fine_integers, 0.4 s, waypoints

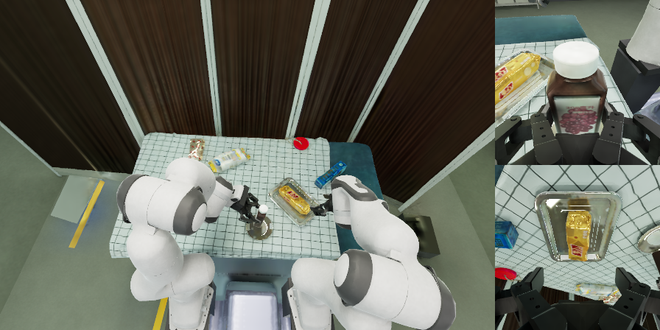R 351 -300 175, 47 42 -78, -66 75 1, 85. L 307 -34 125, -22 -78 -58, -97 24 4, 53. Camera -155 31 1224, 55 -1 -83, 1 -100 2
35134,-29968,17514,-8742,23293,3166,8489,30699,-3418,12539,14199,-17859,6898,5339

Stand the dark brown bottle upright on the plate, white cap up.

35131,-30018,17505,-8746,23293,3156,8500,29787,-3462,12352,13631,-17632,7404,1355
